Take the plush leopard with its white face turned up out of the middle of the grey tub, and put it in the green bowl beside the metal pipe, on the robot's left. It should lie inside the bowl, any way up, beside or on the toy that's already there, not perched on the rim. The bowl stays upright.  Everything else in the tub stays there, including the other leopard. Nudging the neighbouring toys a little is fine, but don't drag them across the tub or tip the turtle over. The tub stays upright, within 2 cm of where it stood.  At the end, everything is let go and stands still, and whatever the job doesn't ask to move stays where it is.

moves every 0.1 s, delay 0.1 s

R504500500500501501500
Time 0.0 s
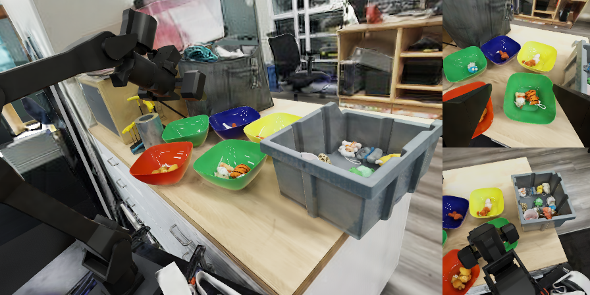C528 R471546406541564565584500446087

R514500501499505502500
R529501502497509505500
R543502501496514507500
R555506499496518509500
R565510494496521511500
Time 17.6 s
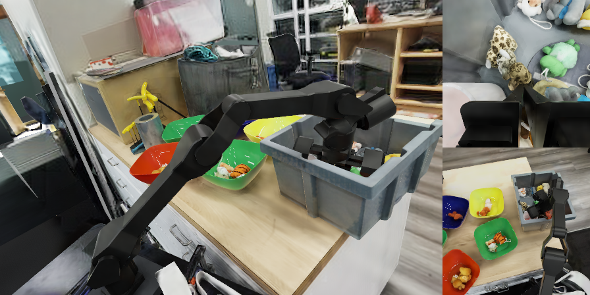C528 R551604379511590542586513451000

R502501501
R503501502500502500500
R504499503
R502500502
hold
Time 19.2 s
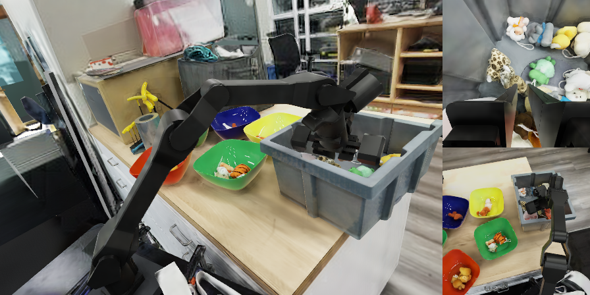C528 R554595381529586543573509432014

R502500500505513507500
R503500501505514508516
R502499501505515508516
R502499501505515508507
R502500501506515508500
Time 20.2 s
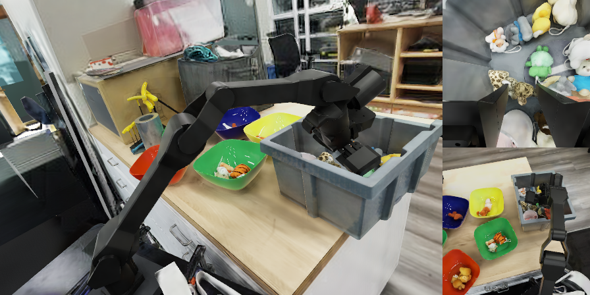C528 R557595382529586543529535411048

R502500501505515508500
R502500501505515507500
R503499501505515507500
R502500501505514508516
R502499500506514508516
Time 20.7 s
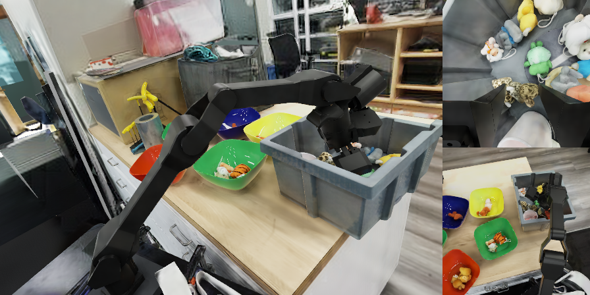C528 R558595383529586542499544410055

R501500500505514507507
R501501501505514507500
R501501500505514508500
R502500500505514508500
R502499500506515508507
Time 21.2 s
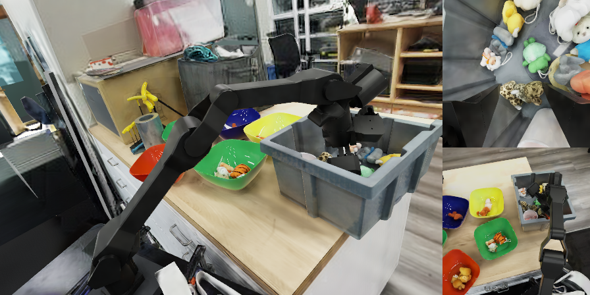C528 R558595383529586542472550418062

R501500500506515508507
R500500500506515508505
R501500500505515508500
R500501500503509505500
R501499499501503501500
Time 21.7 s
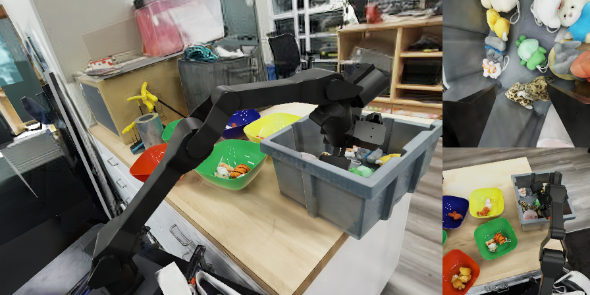C528 R559595383529586542447551433070

hold
hold
hold
hold
R498502500496498499500
R497503499492495497500
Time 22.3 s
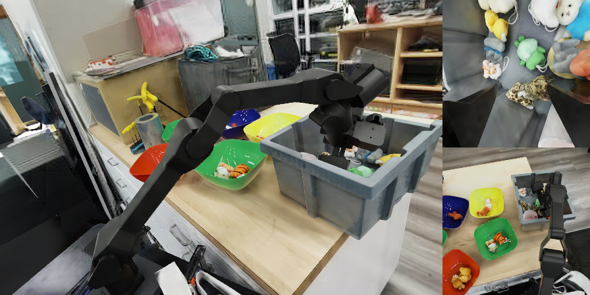C528 R558595383529586542448551431070

R497502498489493496500
R498502498493495497500
R498502499493496497500
R497504499491495497500
R498503498489493496500
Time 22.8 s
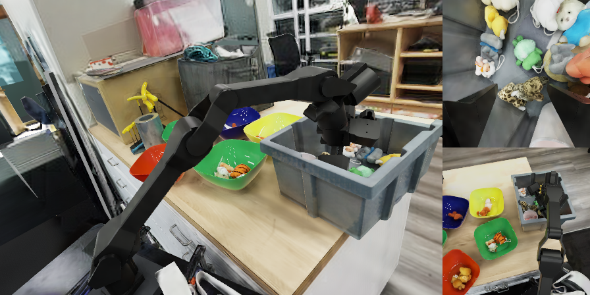C528 R557597383530590531459541419070

R498502498493495498500
R498502498493495498500
R498503498491495497500
R497503498489493496500
R498503499493495497500
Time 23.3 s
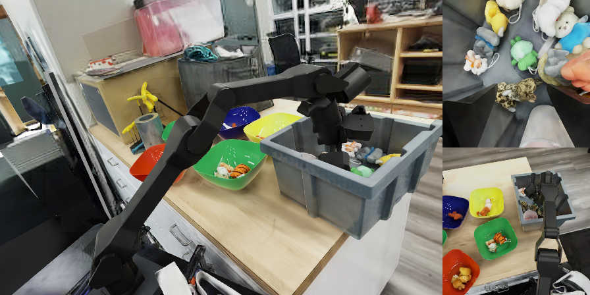C528 R555598382531593520470529409070

R499502500499499500500
R500504501503502502500
R500504501505503503500
R499504501504502503500
R499505500504502503500
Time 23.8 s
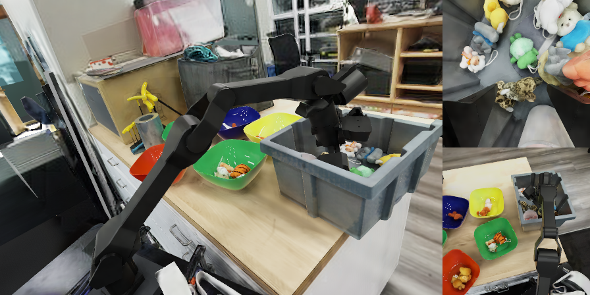C528 R555599382529593523468532411070

R500503501505502503500
R500505502505502504500
R500503502504502503500
R500503501504502503500
R499504501504502503500
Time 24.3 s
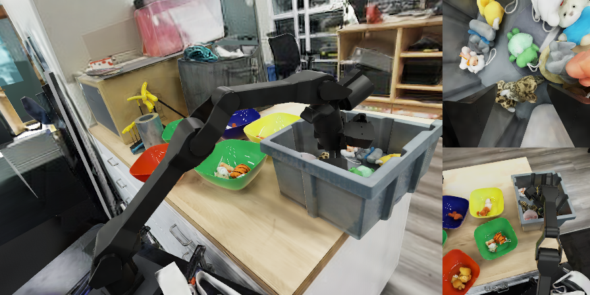C528 R555601383526593528464536414070

R500504501505502503500
R499505501505502503500
R500505501505503504500
R500504501505503504500
R500502501503502502500
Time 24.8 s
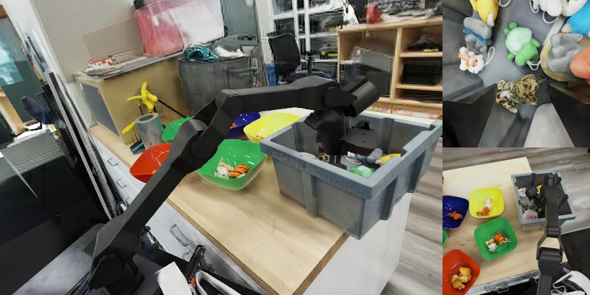C528 R554603384522591535457541419070

R500503501503501502500
R500504501504502503500
R500504502505502504500
R500505501505502504500
R500504502504502503500
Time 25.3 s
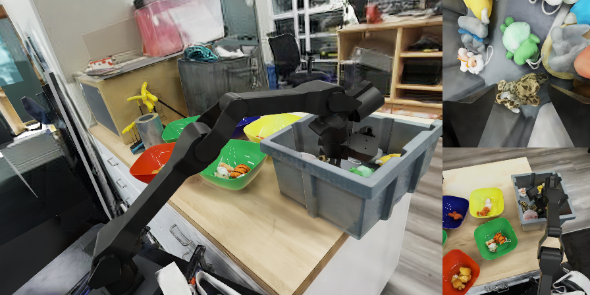C528 R554605385518590540453544424070

R499504502504503504500
R500503500503502503500
R500502500
hold
hold
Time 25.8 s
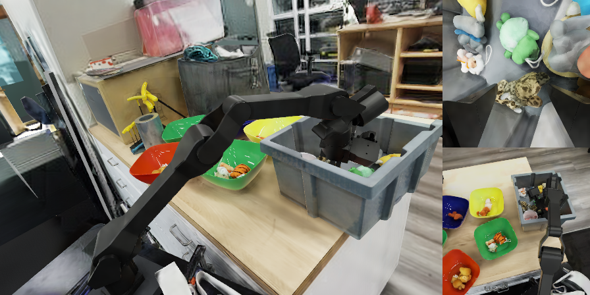C528 R554606385517588544449546427070

hold
R500501500500500500495
R500502500500500500495
R499501500500500500492
R499501500500500500492
R500501500500500500495
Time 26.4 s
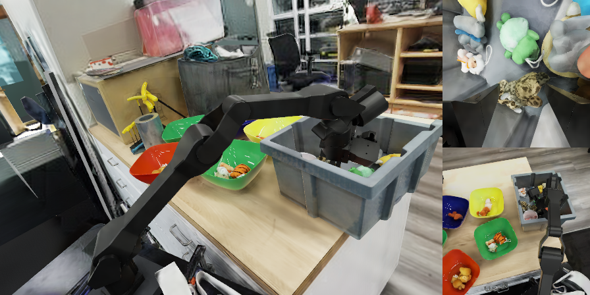C528 R554606385517588544449546427052

R500501499500500501492
R500501500500500500492
R500501500500500500492
R500500500500500500492
R500501500500500500492
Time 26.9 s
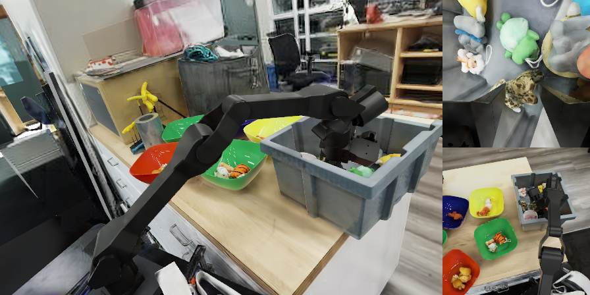C528 R554606385517588544449546427035

R500501500500500500492
R499501500500500501495
R499500500500500501492
R500501500500500500492
R500500500500500500495
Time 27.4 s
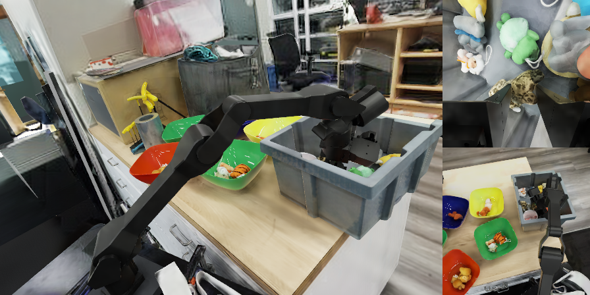C528 R554606385517588544449546427029

R500501500500500500492
R500500500500500500495
R499500500500500501495
R500500500500500500506
hold
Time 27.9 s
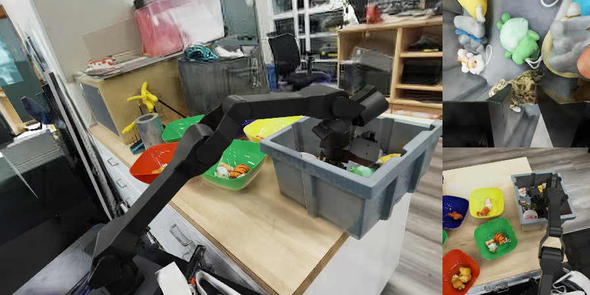C528 R554606385517588544449546427029

hold
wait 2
R501494499500501499500
R503488498499501498500
R502491499
R501493500
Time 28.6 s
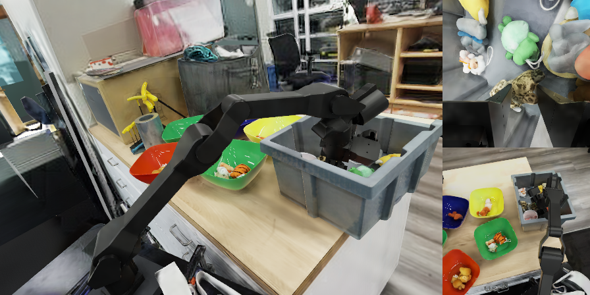C528 R555604385519588543450546427029

R500498501
R501497500
R501497500
R500497500
R500498500
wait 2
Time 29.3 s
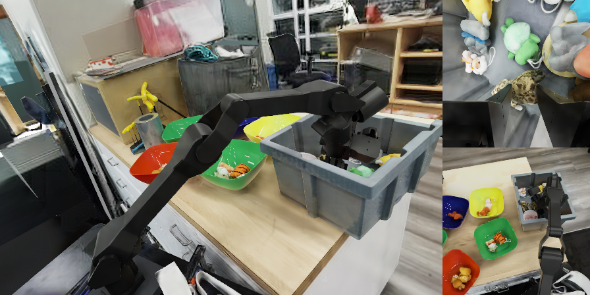C528 R555603385519588543450546427029

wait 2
R502493500497497495500
R505487498494494489500
R505484498492492487500
R505485498491492487500
R504484498490493487500
